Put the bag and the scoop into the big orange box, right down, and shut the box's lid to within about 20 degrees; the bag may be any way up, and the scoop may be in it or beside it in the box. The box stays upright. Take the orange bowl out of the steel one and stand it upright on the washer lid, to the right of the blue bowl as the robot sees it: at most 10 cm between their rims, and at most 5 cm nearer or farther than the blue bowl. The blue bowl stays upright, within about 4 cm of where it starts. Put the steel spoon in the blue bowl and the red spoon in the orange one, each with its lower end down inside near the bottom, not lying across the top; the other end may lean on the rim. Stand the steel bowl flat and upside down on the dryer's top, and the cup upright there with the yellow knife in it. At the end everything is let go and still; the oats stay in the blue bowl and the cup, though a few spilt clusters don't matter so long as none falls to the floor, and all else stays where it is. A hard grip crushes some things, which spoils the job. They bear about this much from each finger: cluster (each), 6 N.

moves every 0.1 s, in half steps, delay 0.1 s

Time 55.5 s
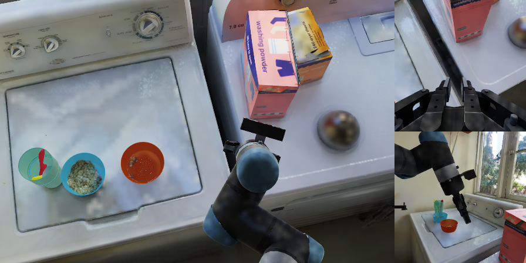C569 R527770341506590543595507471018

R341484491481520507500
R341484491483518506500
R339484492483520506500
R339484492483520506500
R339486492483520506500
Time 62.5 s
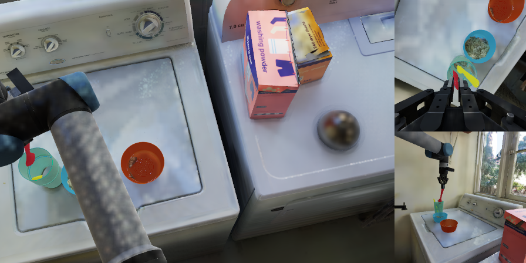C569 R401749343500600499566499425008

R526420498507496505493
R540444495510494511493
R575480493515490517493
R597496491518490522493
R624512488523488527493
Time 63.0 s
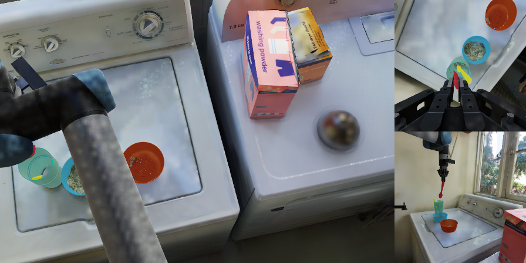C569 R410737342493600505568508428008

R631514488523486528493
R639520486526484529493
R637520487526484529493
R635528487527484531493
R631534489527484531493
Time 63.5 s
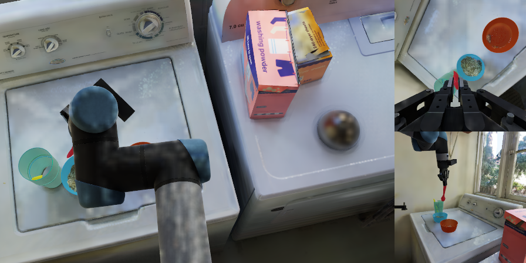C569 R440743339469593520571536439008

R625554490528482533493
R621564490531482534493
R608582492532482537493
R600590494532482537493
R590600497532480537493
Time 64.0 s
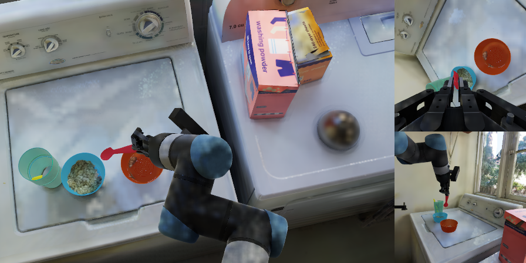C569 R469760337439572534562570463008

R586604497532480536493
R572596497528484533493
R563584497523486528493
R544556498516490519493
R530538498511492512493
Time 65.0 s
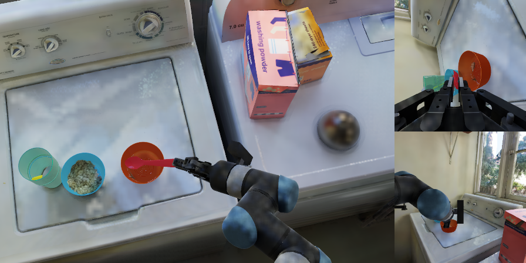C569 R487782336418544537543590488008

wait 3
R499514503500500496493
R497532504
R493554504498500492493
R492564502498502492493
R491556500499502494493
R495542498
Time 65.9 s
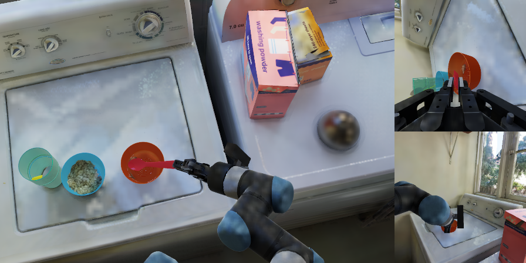C569 R486791337421548538548587488008

R495530498
R495528498
R495518498498498501515
R496510497498498501515
R507496492498500501515
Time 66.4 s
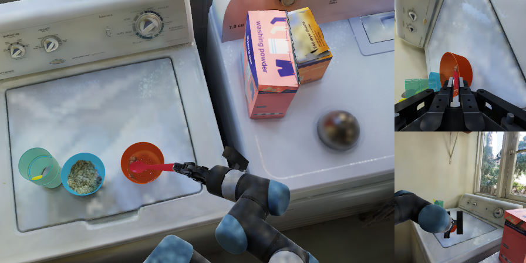C569 R486797337421548538548587488018

R520490486500500500505
R528484484
R528484484
R518490491
R509494495
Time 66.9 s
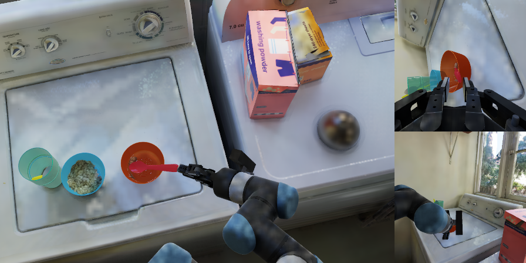C569 R491794334421548538548587488023

hold
hold
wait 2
R502484499
R504466498
R504438495499500498500
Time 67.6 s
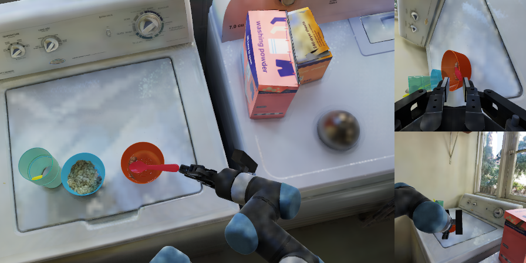C569 R491791334421548538548587488023

R504422494
R480422492495502489500
R460434491492502484500
R418454488483504471500
R393464485480504465500
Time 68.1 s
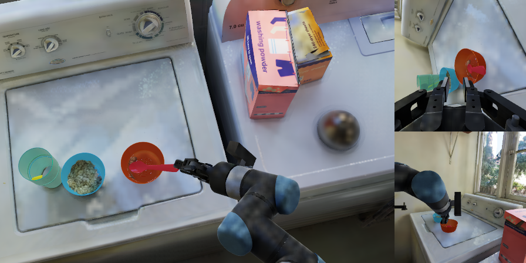C569 R487777332426556537554583484023

R369470481476506456500
R364470479476506456500
R359470479473506455500
R359468479473506455500
R362468480475504455500
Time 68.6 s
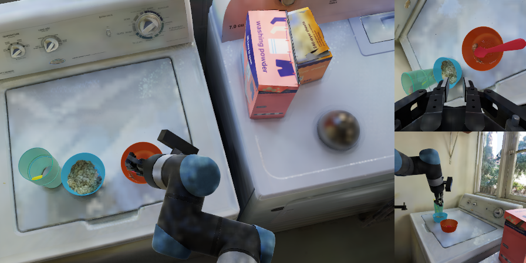C569 R459770328450583526577556468023

R362468480475504455500
R360474481475504455500
R359476482475506455500
R359488487476506456500
R358494489476506458500
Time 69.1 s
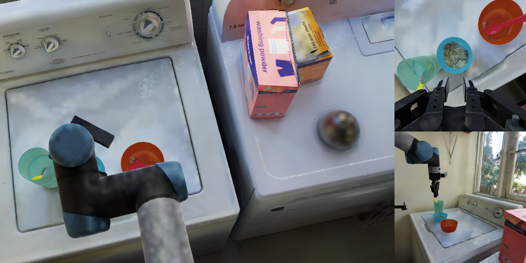C569 R427763324485598509589518457023

R372506495479504463500
R386510497482504469500
R421514500487502480500
R445512499491502487500
R477508498496500493500
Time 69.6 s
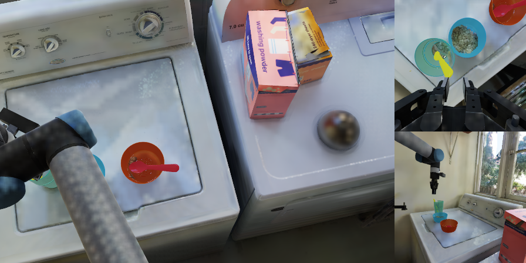C569 R403763324509599495588490454023

R487506497
R496506497
R496506497
R497506499
R497506499
R497504499
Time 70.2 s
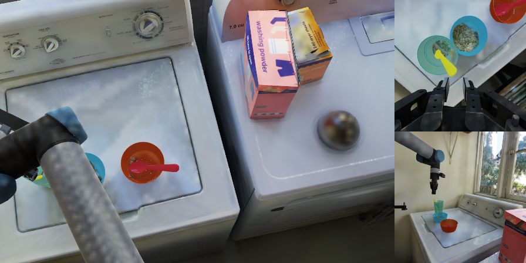C569 R400764324511599494588487454023

hold
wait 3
R508510512500498500500
R517520520500494500500
R528534533500490500500
R530542536498488501500
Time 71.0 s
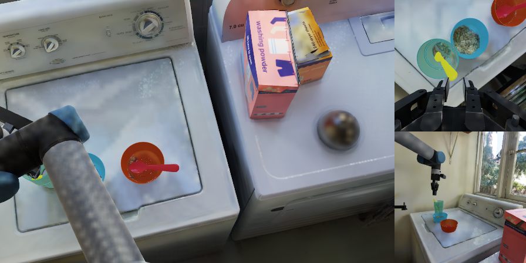C569 R402766326511599495589487456023

R523548527498492501500
R514548513
R505544502
R505540502
R504524500500500500477
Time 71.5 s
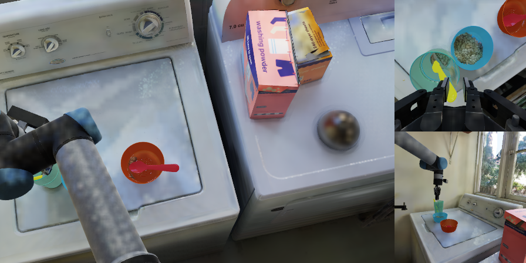C569 R405775330511599495591488460023

R504512500500500500477
R504504500500500500479
R504502500500500500494
R504502498
hold
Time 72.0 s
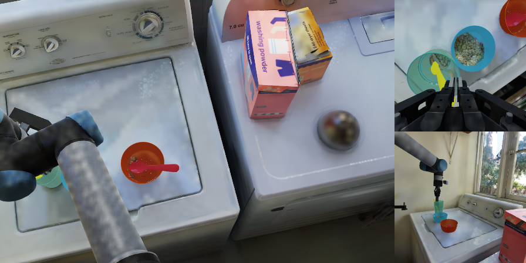C569 R405777330511599495591488460005

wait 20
R505488504496498502496
R506476508495498503496
R507454510495498503496
R505442506496498502496
R504412503
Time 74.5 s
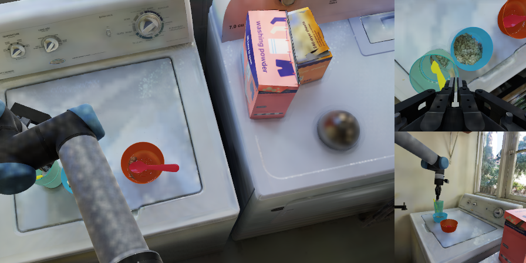C569 R406773331510599492592488462005

R501394502
R501378502
R501376502
R504382500
R506392499
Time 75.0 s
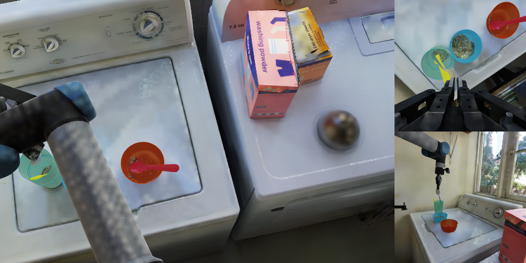C569 R406750332510599491592488462005

R522422495502500508496
R537446493502498513496
R568482488505496522496
R587502485506496529496
R614522478507494537496
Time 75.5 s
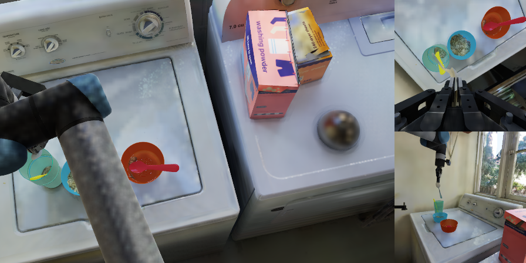C569 R414738330501600493593496464005

R624526475507494539496
R624540475508492543496
R613552479508494543496
R589580486508494543496
R572598492508494543496
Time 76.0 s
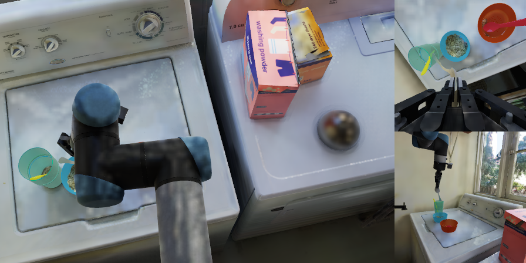C569 R442750325467594497590531469005

R555618497508492543496
R547624499508492543496
R536614500507494537496
R531602500506496533496
R522570500505496522496
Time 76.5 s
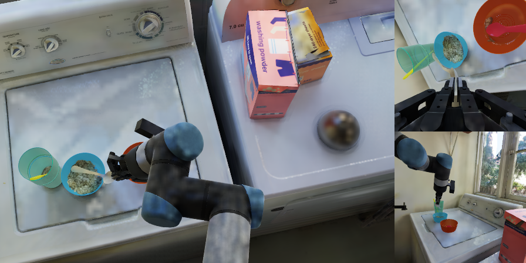C569 R451774325441581500578557476005

R515550499504496516496
R507520501501498506496
R504510498
hold
hold
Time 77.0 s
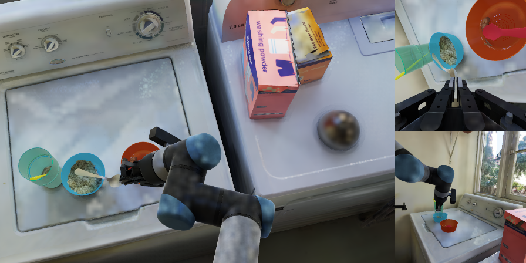C569 R454782325434575499573564478005

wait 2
R495514503
R487530505502500504496
R479548506
R474556506500500504496
R478548505
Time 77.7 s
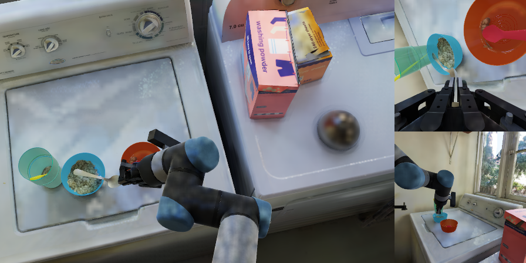C569 R452788326433574500572566478005

R483538502
R487526500
R487524500
R491514500501500502518
R495508498501500502518
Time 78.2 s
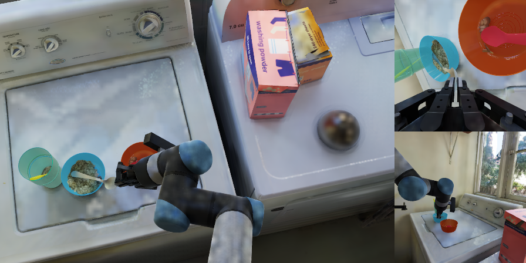C569 R448795327432574500572566478005

R504496498500500500518
R511488499498500501506
R520478499
R525472501
R523472502
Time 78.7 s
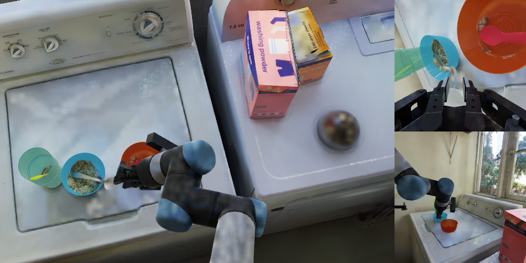C569 R450793326432573500571567478023

R519476502
R510486502
R505492502
R502496504
R502496504
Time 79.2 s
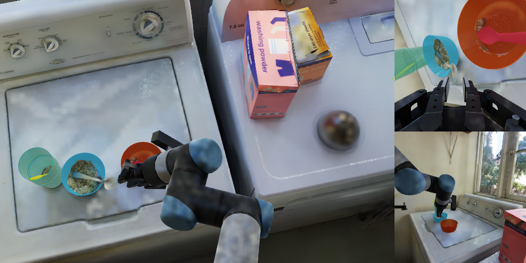C569 R453790326432573500571567478023

hold
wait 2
R502482499
R503464501
R504430500
R505410502501498497500
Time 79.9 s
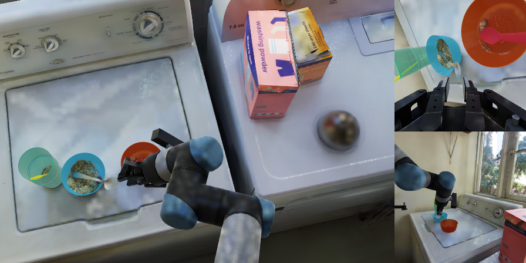C569 R454786326432573500571567478023

R491408500503496492500
R475422499503494485500
R438448498504490473500
R416462498506488463500
R384480496509482451500
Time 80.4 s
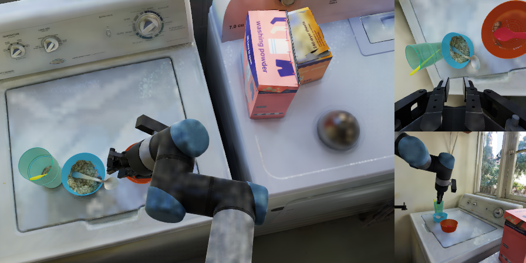C569 R448769327441581499580558483023

R368488497509480444500
R357494496511478438500
R360494497510480441500
R379494496509482448500
R398498498507484456500
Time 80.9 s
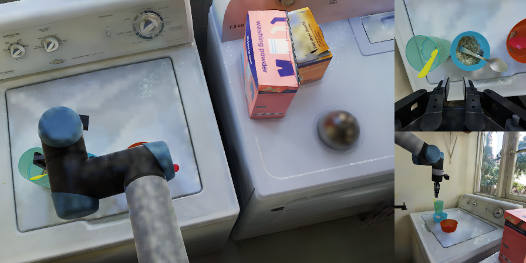C569 R416765326486599501599514502023

R429500498505488470500
R450502499503492479500
R477504498500498491500
R489506496
R498508496
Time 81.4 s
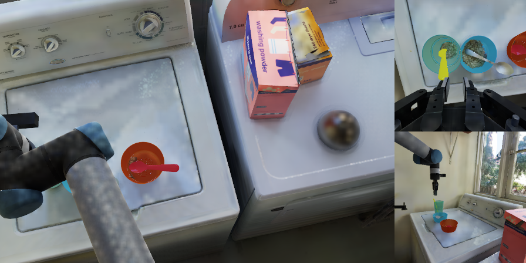C569 R406764326501600503600499508023

R498506496
R497504499
R499506498
R499504498
hold
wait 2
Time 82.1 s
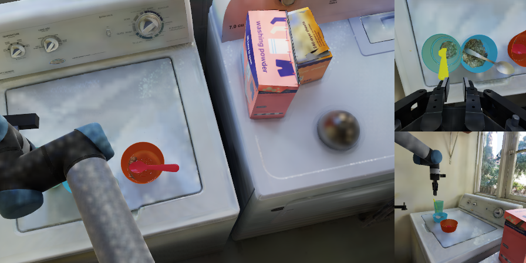C569 R406765326501600503600499507023

R501510511
R504520521
R508534538
R512542550
R511546548
R508544538
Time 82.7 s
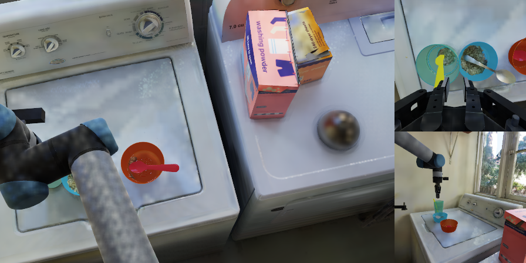C569 R407771332501600503600499507023

R504542521
R503544510
R504540503
R503536501
R503522501499500498478
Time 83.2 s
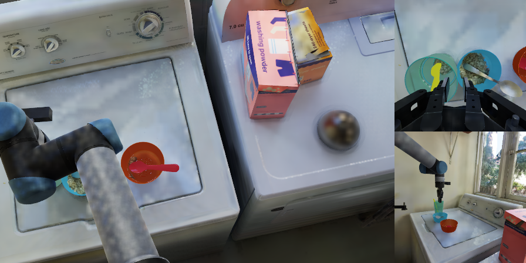C569 R408780336501600503600499507023

R503512501499500498478
R503504501500500500479
R502502499500500500495
R502502499
hold
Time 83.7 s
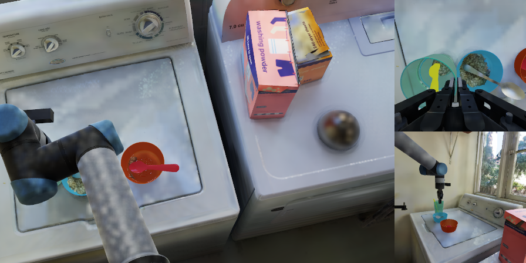C569 R408782336501600503600499507004

hold
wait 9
R500486500
R500470500
R501438502
R501416502
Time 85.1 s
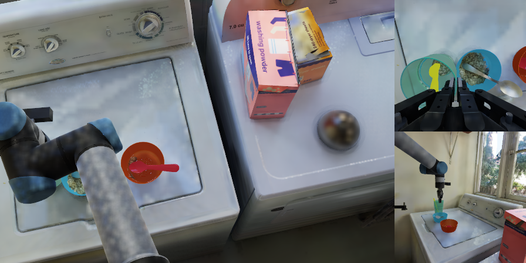C569 R408779336502600502600498507004

R501392502
R504384503
R521396505501502502496
R537416506501504502496
R572450508503508501496
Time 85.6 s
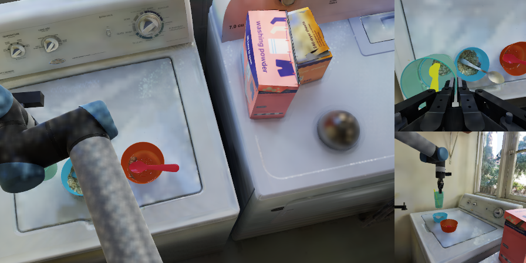C569 R410759336502600501600498507004

R592468509503512501496
R620484511503516501496
R627488512501516502496
R634494513503516501496
R632496512501516502496
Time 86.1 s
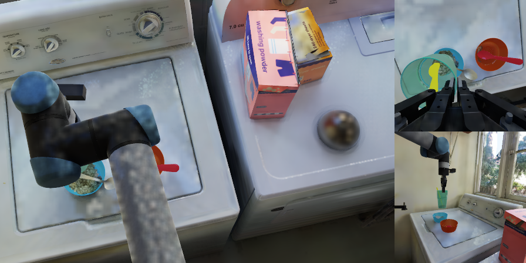C569 R434755338502600501600498497004

R632496512503516501496
R630494513501516502496
R632494512503516501496
R632496512501518502496
R631496510503518501496
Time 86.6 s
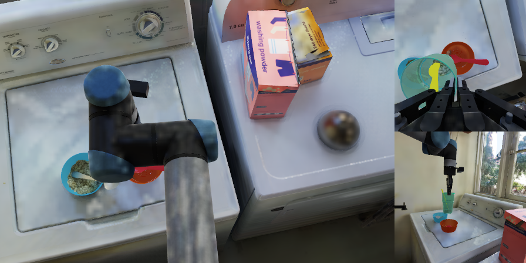C569 R463756341501600501599499484004

R632496512501516502496
R632496512503516501496
R632498512500516500496
R631498510502518499496
R631496510500516500496
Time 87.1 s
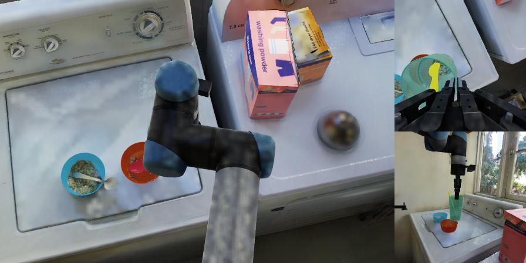C569 R493757344501600500596499471004

R632498512503516501496
R632498513501516502496
R632506513502516499496
R631510514500516500496
R624520514502514499496
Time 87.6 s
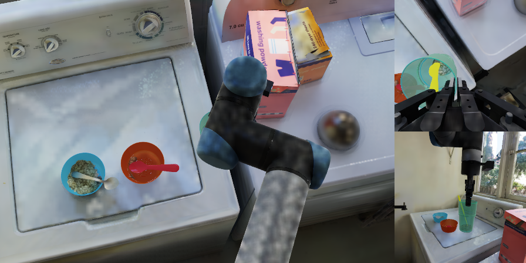C569 R523758346500600500591500459004

R619524514500514500496
R614534512502514499496
R611538511500514500496
R607546511502512499496
R603550513500510500496
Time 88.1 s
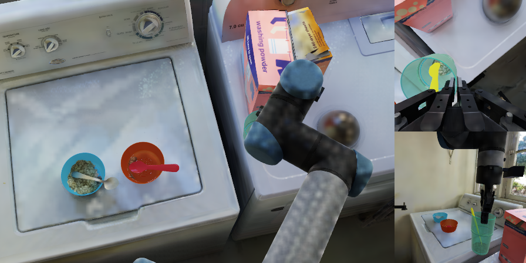C569 R549766348500600500586500449004

R598550513502510499496
R596546512502510499496
R573534508502508499496
R553524507
R525508505
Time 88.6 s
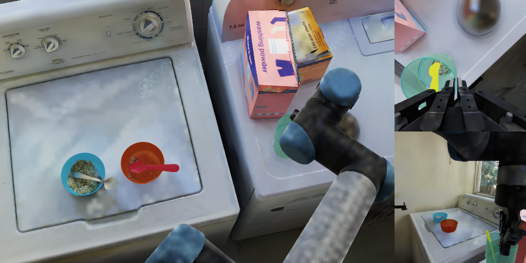C569 R569777350500600500582500443004

R512500505
R502494504
R502494504
R502494504
R501494502
hold
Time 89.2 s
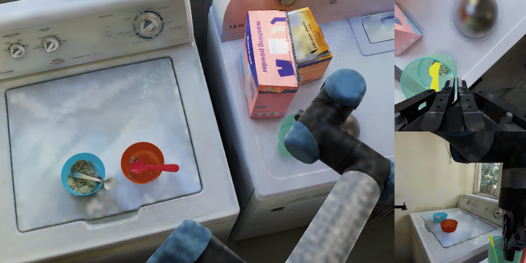C569 R571778351500600500582500442004

hold
R500508500500502500496
R500518500
R499526498
R499528498
R498526496
R499522498
R498516496
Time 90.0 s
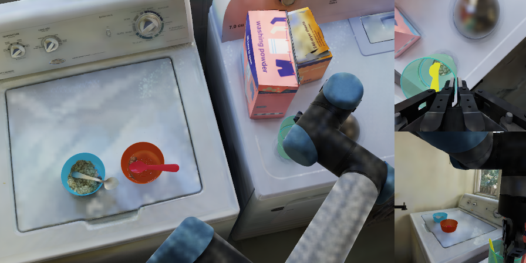C569 R572782351501600500581500442004

R499510498
R498508496
R498506496
R498508496
R499506498
R499504498
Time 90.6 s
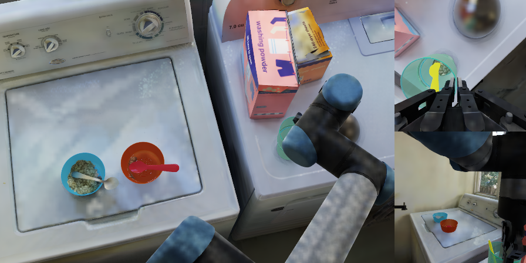C569 R571783351501600500581500442004

hold
hold
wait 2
R500502500500500500521
R500502500500500500521
R500500500500500500521
